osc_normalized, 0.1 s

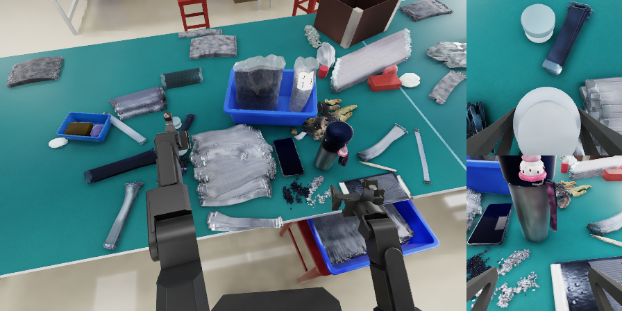R 552 -220 90, 91 2 -41, 2 -100 0, 99. L 809 352 50, 56 6 -83, 11 -99 1, 65. Base. Camera 261 135 795, 53 0 -85, -7 -100 -4

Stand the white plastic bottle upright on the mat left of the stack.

[0.000, 0.000, 0.000, 0.000, 0.000, 0.000, -0.98, -0.035, -0.015, -0.004, 0.004, 0.040, -0.010, -0.05, 0.000, 0.000, 0.000]
